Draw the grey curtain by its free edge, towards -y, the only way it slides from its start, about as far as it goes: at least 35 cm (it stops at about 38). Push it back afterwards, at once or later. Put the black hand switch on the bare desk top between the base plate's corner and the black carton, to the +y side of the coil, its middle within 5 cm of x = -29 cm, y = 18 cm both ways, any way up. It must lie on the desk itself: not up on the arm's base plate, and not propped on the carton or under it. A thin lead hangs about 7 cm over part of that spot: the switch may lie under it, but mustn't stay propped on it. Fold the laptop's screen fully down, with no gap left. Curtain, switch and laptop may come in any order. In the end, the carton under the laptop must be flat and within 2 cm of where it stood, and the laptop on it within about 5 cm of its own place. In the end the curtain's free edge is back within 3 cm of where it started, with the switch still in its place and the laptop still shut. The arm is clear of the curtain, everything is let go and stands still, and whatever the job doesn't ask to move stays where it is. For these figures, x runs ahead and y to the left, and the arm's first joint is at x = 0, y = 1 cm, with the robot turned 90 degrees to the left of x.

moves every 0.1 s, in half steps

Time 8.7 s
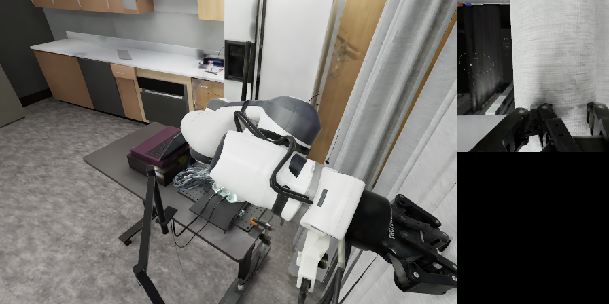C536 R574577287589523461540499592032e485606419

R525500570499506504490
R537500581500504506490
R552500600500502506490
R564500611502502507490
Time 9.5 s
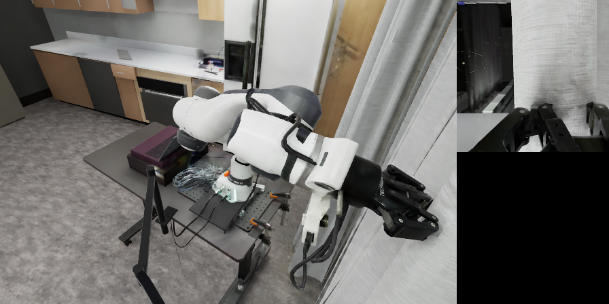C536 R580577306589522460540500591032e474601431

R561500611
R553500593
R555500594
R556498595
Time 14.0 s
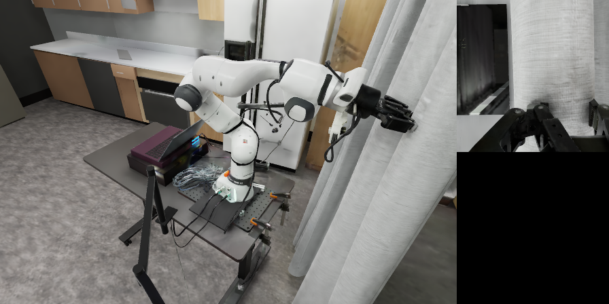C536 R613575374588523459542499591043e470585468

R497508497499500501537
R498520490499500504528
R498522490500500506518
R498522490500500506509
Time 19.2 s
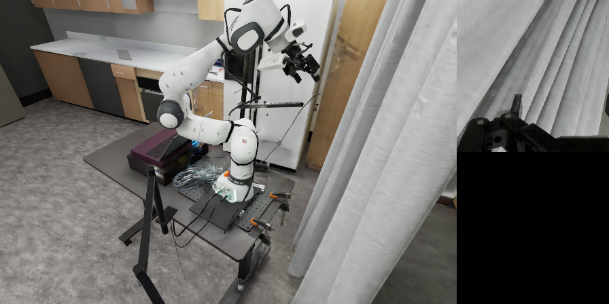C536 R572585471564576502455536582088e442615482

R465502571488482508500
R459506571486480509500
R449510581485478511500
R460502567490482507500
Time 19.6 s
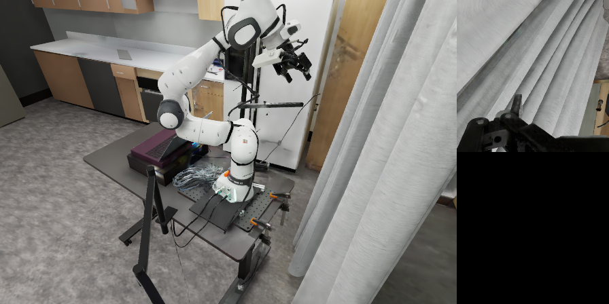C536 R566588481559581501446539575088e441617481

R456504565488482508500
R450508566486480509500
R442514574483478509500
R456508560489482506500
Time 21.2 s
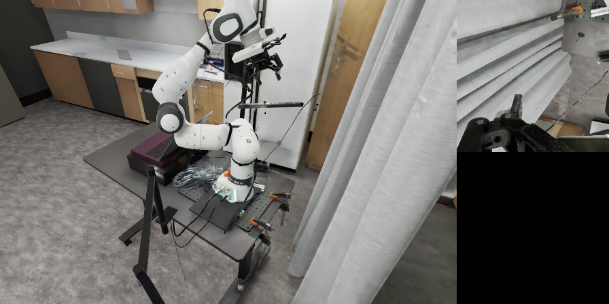C536 R542599503544589490423543547088e439623475

R481498523499494499500e503500470
R480496525499494499500
R485494519
R489492515
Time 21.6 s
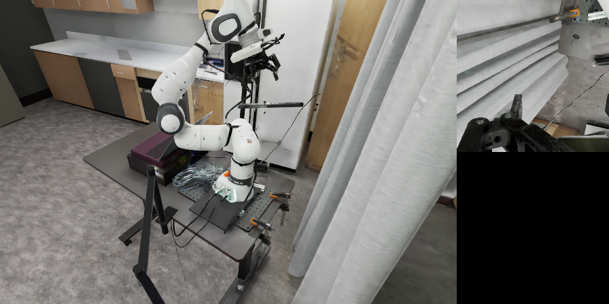C536 R540600505544589490421544544088e439623473

R495490512
R496490510
R496490510
R496490510
R496490510
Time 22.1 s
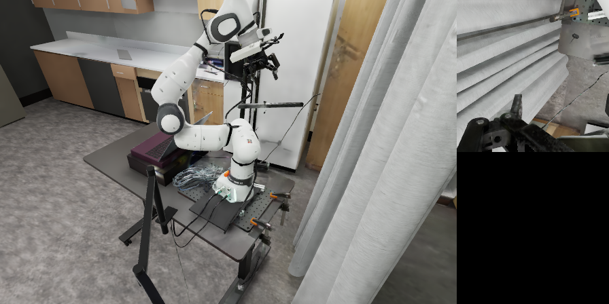C536 R540600505544589490422544544088e439623473

R498494509
R500496506
R502498504
R503500503
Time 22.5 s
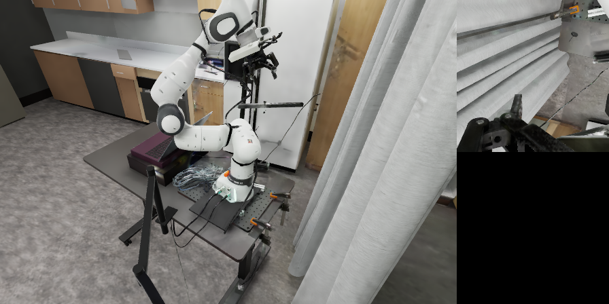C536 R539599506545589491422544545088e439623472

R504500501
R504500501
R504500501
R504500501
R504500501
R504500501
R504500501
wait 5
R499500504500496500500e500502494
R496504513501490501500e505496480
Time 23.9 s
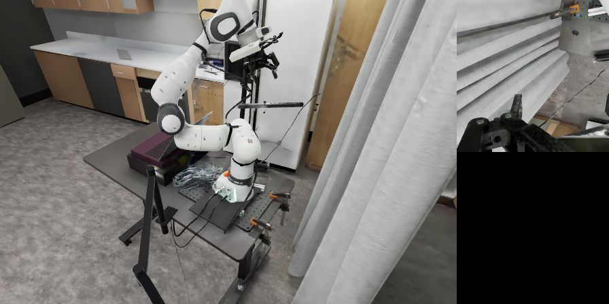C536 R540599507545589491422544544088e439622471

R488506527500478506500e512488457
R479510543502466510500e523478426
R467514556501450514500e537466395
R453516568499438518500e554454370
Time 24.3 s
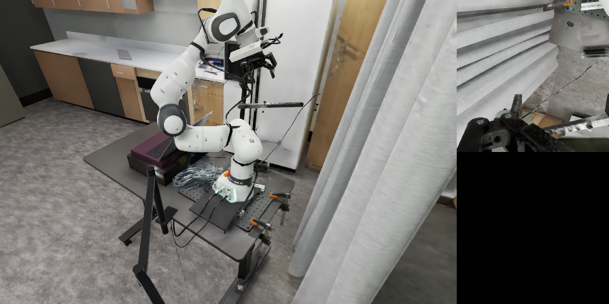C536 R536600513542591498415540533088e442620463

R437518577498428523500e576446355
R418518582497420524500e596438349
R400518582494414527500e617432352
R383518577491410527500e635430363
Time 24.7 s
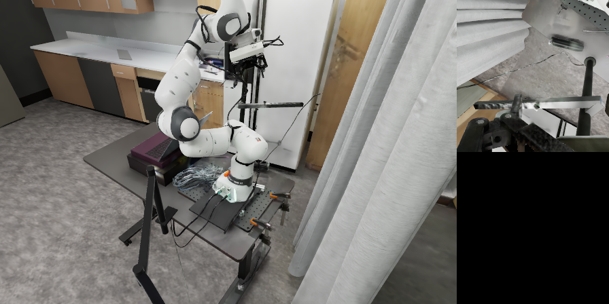C536 R524604525529595512404530499088e454614443

R367518565488408527500e651428378
R353518550487406526500e660430397
R346518532484408523500e665432419
R342518512482410522500e666434438
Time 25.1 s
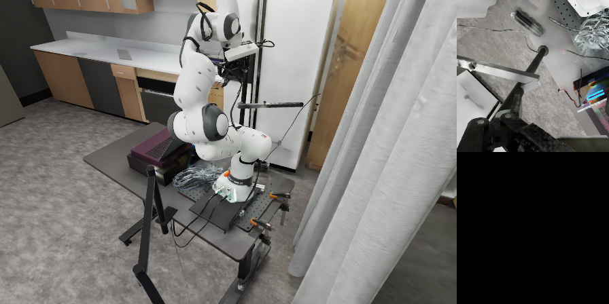C536 R502608533510598515412516456088e475605427

R344516495481412521500e660438460
R351514479481418518500e651442479
R366512468481424515500e636448495
R384510461483432512500e618454505
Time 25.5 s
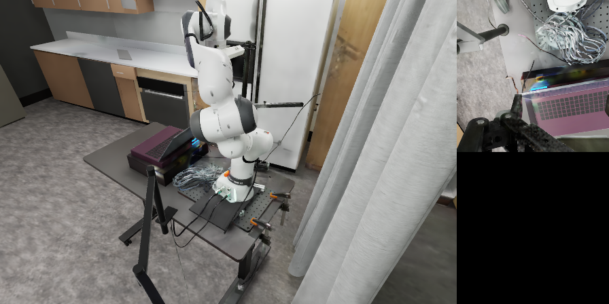C536 R482611531497600509431504427088e494599422

R404508460486442509500e595462512
R428504463489454506500e574470514
R451502474492468503500e549478512
R474498484496478502500e526486510
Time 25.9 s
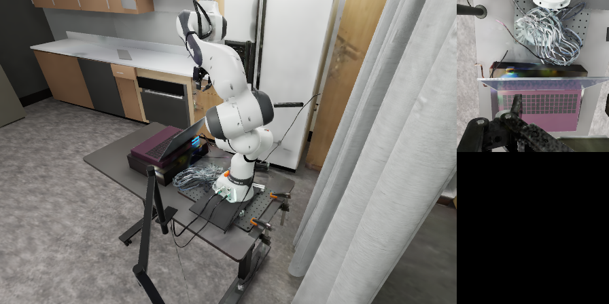C536 R469613525491600501451496413088e507594423

R488496492497486500500
R496494496500490500500
R498494496500492500500
R498494496500494500500
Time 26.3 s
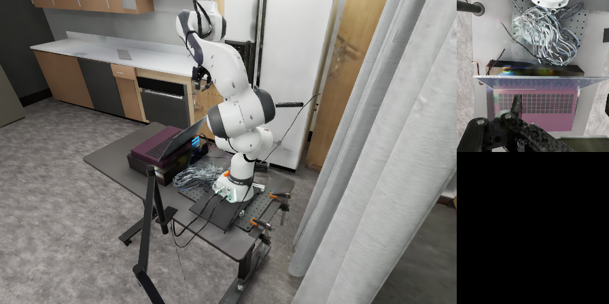C536 R468613525490600500453495412088e508593424

R500496494500494500500
R500496494
R500498494
R501498496
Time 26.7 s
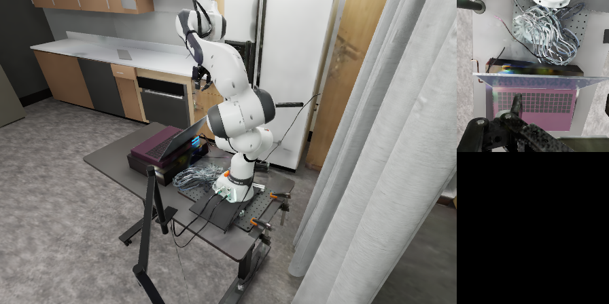C536 R468612525490600500455496411088e508593424

R501500496
R501500496
R501500496
R501500496
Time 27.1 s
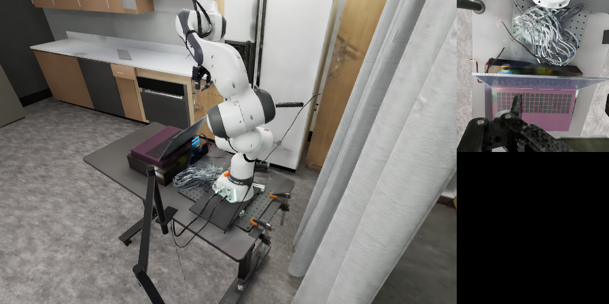C536 R468612524490600500455495411088e508593424

hold
hold
hold
hold
R502522504500502497460
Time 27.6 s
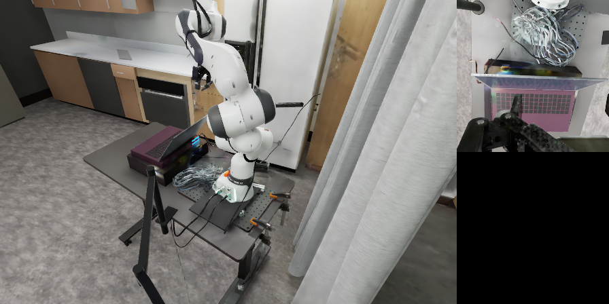C536 R468612524491600499455495411087e508593424

R502544507500504494460
R502572510500506492460
R503596514502508489460
R504606520505510488460
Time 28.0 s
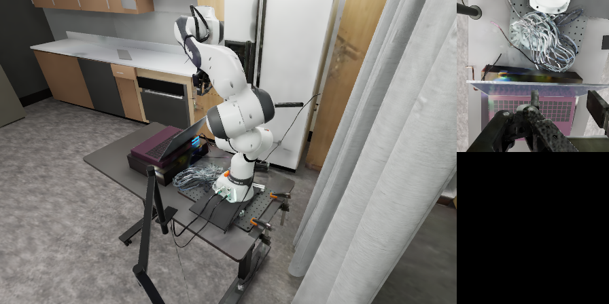C536 R467620525494600496455494411051e507594424

R506612517507510490460
R508614512508512491460
R507610510510512493464
R506610505510512495474
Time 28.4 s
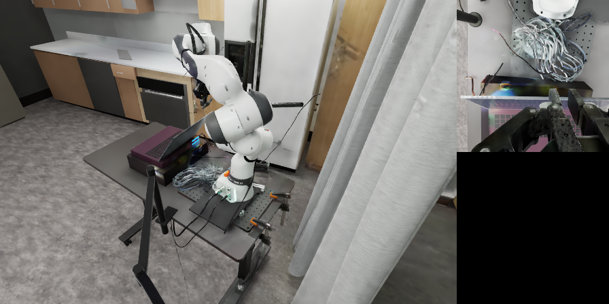C536 R467635526499600495453495412011e506596421

R506612503511510497484
R504610501511510500494
R499610501511508500500
R494610503511508500500
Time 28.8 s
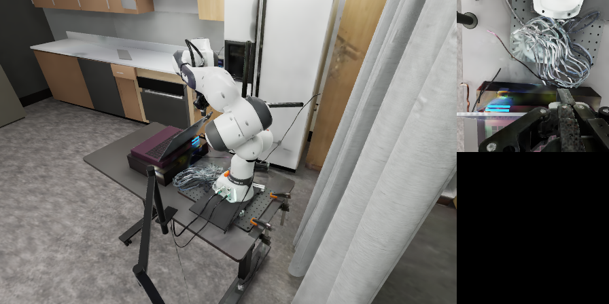C536 R466649525500600496452496412000e506600418

R492606503511508500500
R481600512511508500500
R470594521508508500500
R461588527508508500500
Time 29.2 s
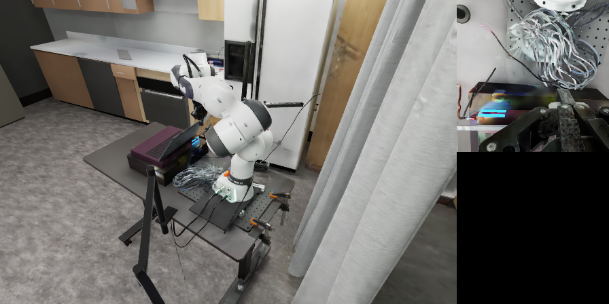C536 R462663526500600497452498412000e505602416

R449552537509506502500
R438520549509506505500
R436494552509508508500
R430474558509508511500
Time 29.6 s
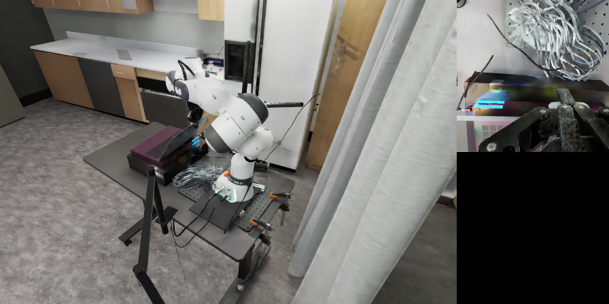C536 R455666529498600499452499412000e503599419

R418462565512508514500
R405456573515506516500
R394462579515506519500
R390468584515508519500
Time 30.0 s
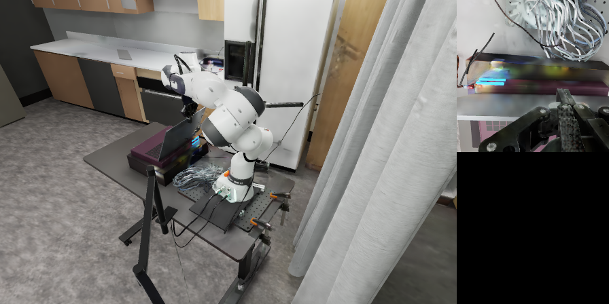C536 R445661534493600503452499412000e501595424

R391476582512508519500
R390486581512508519500
R390492581512506519500
R393496578511506518500
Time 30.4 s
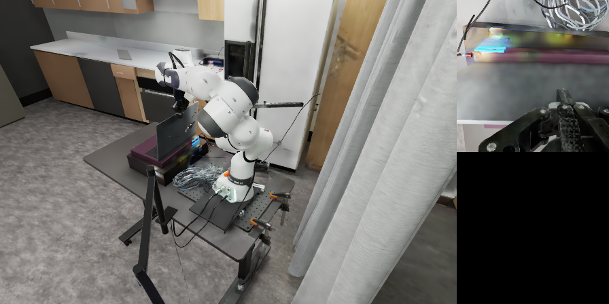C536 R432659542486599507452500412000e497590431

R394504576511506518500
R393510578512506519500
R394516576512508519500
R398526575511508518500
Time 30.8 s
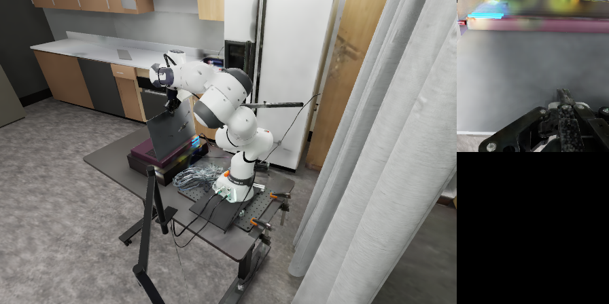C536 R419660550479597512452500412000e493586439

R401534572511508518500
R406540569509506517500
R412550566506506511500
R418556563503506508500
